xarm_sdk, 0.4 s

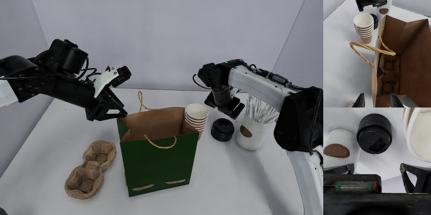R 459 -244 138, 33 -36 -87, 70 72 -4, 88. L 267 121 300, 27 -72 -64, -92 -39 5, 32. Camera -149 14 676, 75 -1 -66, 2 -100 3
right.set_servo_cartesian([459.0, -244.3, 138.2, -177.7, 29.3, 137.0])
right.set_gripper_position(805)
left.set_servo_cartesian([267.0, 121.0, 300.4, 175.8, -50.0, -63.8])
left.set_gripper_position(294)

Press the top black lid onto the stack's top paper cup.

right.set_servo_cartesian([463.6, -257.0, 93.4, -179.1, 29.7, 136.3])
right.set_gripper_position(810)
left.set_servo_cartesian([286.6, 93.6, 266.8, 176.4, -50.6, -64.2])
left.set_gripper_position(290)
